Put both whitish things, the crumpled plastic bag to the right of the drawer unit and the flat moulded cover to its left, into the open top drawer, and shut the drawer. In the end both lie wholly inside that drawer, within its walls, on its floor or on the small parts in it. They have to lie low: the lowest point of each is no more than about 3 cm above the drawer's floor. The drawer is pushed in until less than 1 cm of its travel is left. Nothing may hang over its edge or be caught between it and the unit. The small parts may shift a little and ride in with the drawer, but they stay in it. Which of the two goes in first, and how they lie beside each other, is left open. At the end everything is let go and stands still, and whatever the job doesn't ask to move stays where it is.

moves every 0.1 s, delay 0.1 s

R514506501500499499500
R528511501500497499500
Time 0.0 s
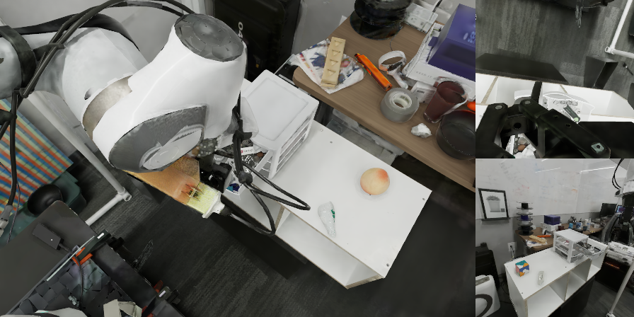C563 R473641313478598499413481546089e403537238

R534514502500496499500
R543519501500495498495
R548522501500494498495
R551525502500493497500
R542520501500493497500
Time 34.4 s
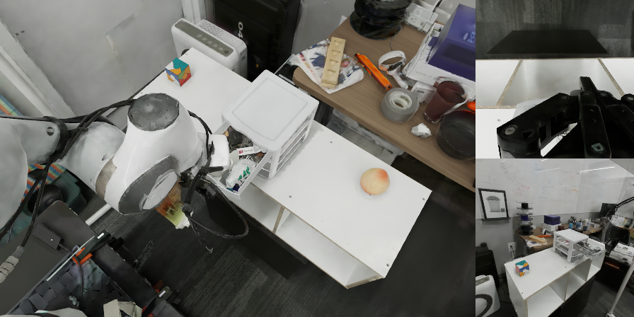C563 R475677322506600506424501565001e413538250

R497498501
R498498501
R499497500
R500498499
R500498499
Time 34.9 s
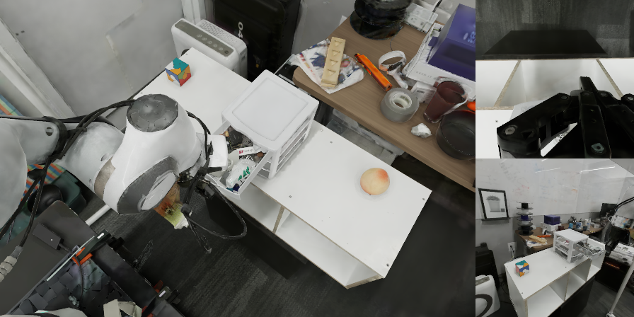C563 R474677322506600506424500565001e413538249

hold
hold
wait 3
R504501505
R509502510
R514502516
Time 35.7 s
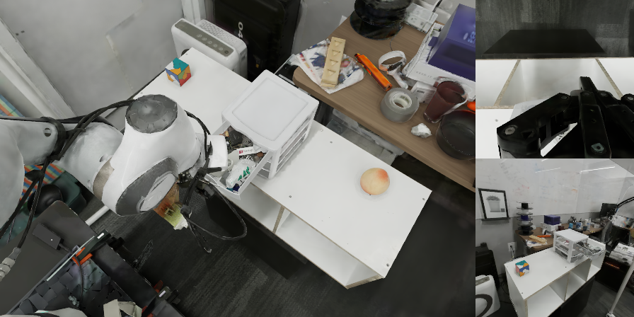C563 R474677322506600507424500565001e413538249

R519502522
R525503529
R529504534
R533504540496500500500
R536504544496500500500
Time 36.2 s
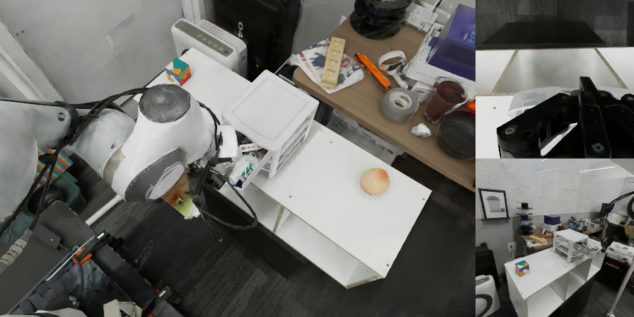C563 R480675328506599509424498565001e414539253

R529506536496500501500
R527507535497500501500
R525508532497499501500
R523508530497499500500
R521507528497500500500
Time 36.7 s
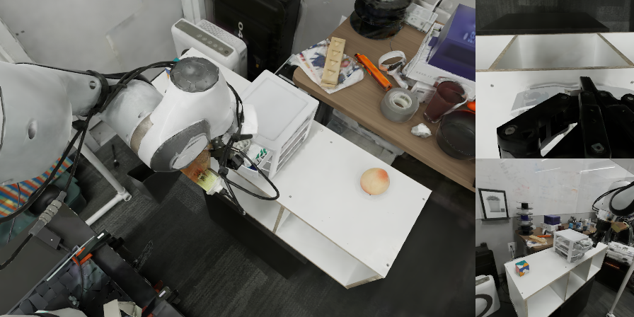C563 R489674339506599509424499565001e418542264

R519508525497500501500
R516508522497500501500
R514508519497500501500
R512508515
R510508513
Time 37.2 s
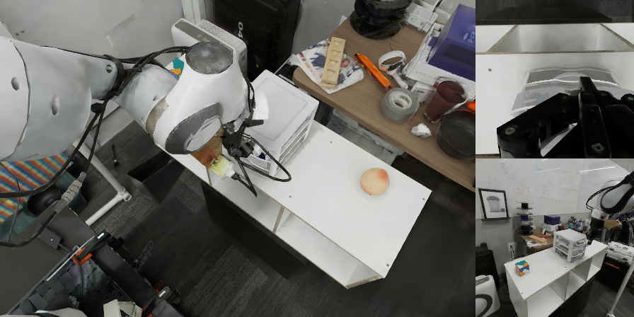C563 R494673345506599508424500565001e420544269

R510508513
R510508513
R510508514
R508508511
R506509509
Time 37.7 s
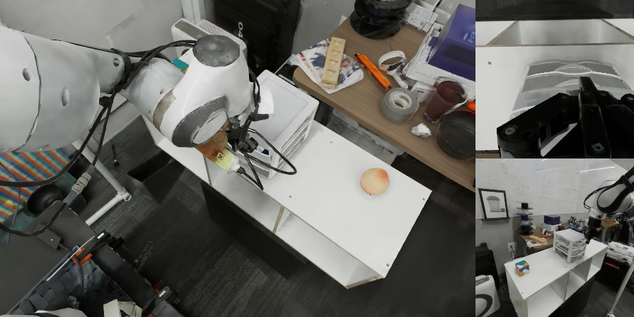C563 R497673348507599508424500565001e421546272

R504509507
R503509506
R502509506
R502508506
R502508505
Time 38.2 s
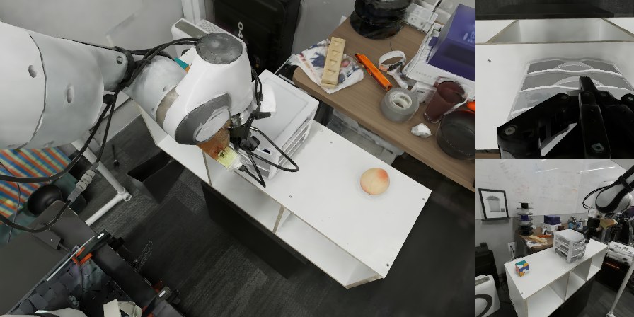C563 R498673349506600507424500565001e422546273

R502506504
R502504502
hold
hold
R499497499
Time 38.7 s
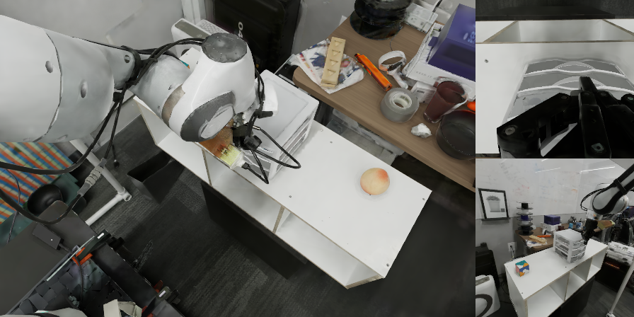C563 R499676350505600506424500565001e424548276

R498497499
R498497499
R498497499
R498497499
R498497499
R498497499
R498498499
R498498499
R499499499
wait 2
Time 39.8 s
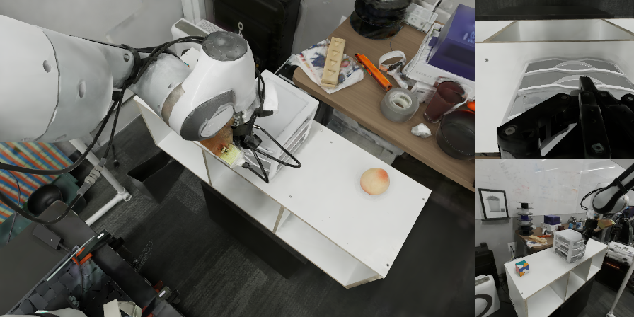C563 R499675350505600506424500565001e423548275

R499501498
R499501498
R499502498
R499502499
hold
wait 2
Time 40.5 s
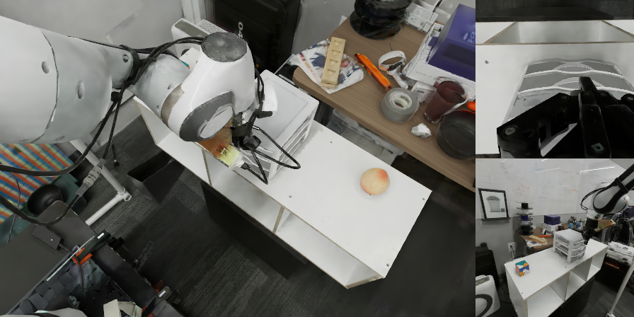C563 R498675350505600506424500565001e423548275

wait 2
R492496490500500500540
R482493478500500500540
R482492477500500500540
R478479470500500499540
R476466467500500499540
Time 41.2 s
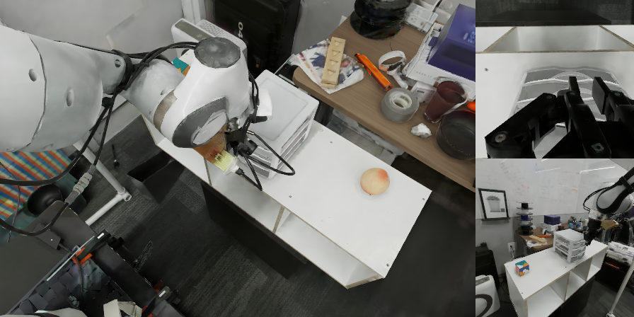C563 R494674346504600506424499565027e421545271

R478457469500501499540
R479452472500501500540
R485463478500501500538
R491477484499501500528
R496491489498501500519
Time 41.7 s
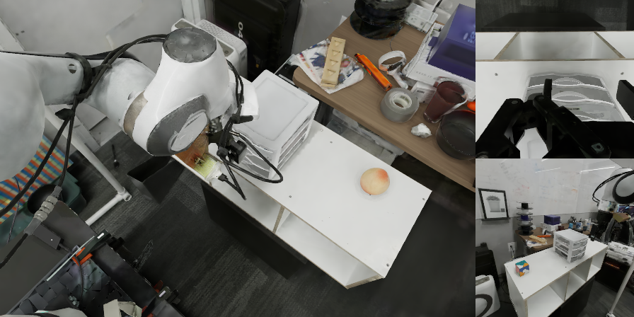C563 R488661339506600508423499564075e415539257

R499499492497501501509
R501502495497501500500
R502501496497501500500
R503500497
R503500499
